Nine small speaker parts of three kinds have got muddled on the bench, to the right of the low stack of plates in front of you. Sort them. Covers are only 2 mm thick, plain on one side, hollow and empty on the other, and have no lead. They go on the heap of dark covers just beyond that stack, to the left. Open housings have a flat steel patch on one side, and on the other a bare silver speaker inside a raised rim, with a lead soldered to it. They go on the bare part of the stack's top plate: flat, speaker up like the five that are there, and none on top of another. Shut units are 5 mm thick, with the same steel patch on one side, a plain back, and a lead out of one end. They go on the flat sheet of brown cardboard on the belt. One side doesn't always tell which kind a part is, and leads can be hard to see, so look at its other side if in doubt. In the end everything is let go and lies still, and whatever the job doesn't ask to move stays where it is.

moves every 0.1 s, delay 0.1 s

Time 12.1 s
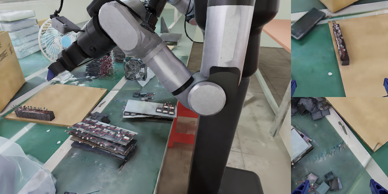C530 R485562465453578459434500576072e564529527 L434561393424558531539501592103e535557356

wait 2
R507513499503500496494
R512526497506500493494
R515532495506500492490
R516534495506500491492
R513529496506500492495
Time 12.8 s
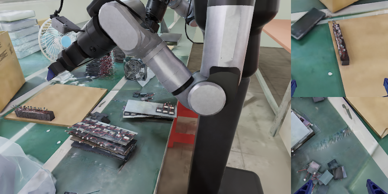C530 R491574464462586467435501576060e562531525 L434561393424558531539501592103e535557356

R513529495506500493491
R513530496506501493492
R514528496505500492495e490502495
R507516498503500495500e491497501
R505513500503500497492
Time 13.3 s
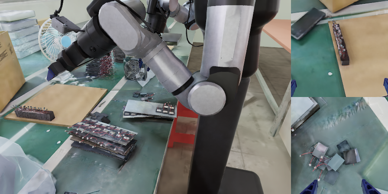C530 R497586462473593475435501576052e558534522 L434561393424558531539501592103e535557356

R505514499503500497492
R507515498503500496495
R505512498503501497500e492498500
R504509499502501498500e492495502
R502508500502500498500
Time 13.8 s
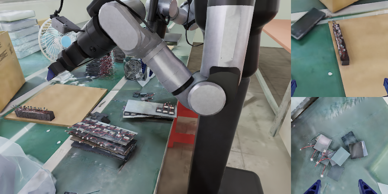C530 R500592462477595479435501576045e556534521 L434561393424558531539501592103e535557356

R502508500
R502507499502500498500
R503507499e494497501
R502505499e494495503
R501503502
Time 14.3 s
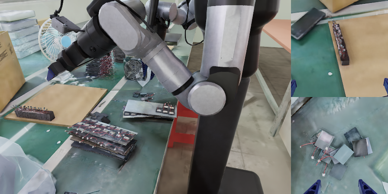C530 R501595461479596482435501576045e554534521 L434561393424558531539501592103e535557356

hold
hold
hold
R498503500501505498500
R498505499501510497500
R497507498500514497495
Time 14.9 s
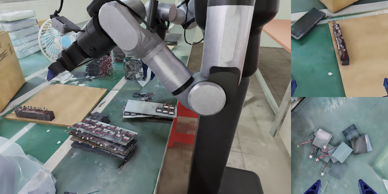C530 R501596461480597484441501581045e552534520 L434561393424558531539501592103e535557356

R497508499500516497495
R497509498501516496494e490503493
R497509498501516496500e488500494
R497509498501516497495
R497509498501516497500
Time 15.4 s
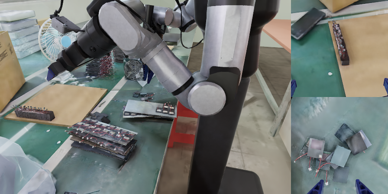C530 R499601461482598491468503595037e548536516 L434561393424558531539501592103e535557356

R498505499500509498500
R499504500500508498500e492496500
R498505500500512497500e490495500
R497506500501510498500
R498506498500510498494
